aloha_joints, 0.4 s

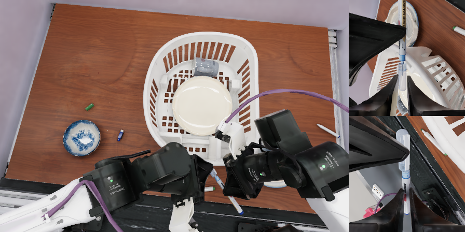R joints 28 76 72 -77 -37 -10, 134 -124 217, -19 59 -79, 60 -57 -57, 10. L joints -61 82 67 -26 25 86, 169 -73 228, -4 -80 -60, -39 56 -73, 14. Camera 144 3 778, 26 3 -96, 11 -99 0
[-1.058, 1.425, 1.161, -0.452, 0.436, 1.508, 0.16, 0.484, 1.326, 1.252, -1.344, -0.640, -0.176, 0.11]

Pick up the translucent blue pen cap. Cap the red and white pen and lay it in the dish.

[-1.062, 1.435, 1.160, -0.443, 0.432, 1.500, 0.00, 0.484, 1.326, 1.252, -1.344, -0.640, -0.176, 0.00]
